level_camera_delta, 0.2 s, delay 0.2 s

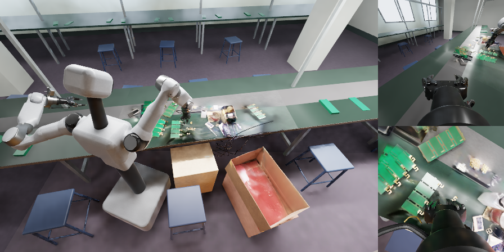R -29 1085 957, -2 99 11, 80 -5 60, 24. L -909 928 1062, 62 57 54, 65 1 -76, 88. Camera 1115, 0 76 65, 100 0 0

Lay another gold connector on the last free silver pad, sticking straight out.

R533505520503546502501
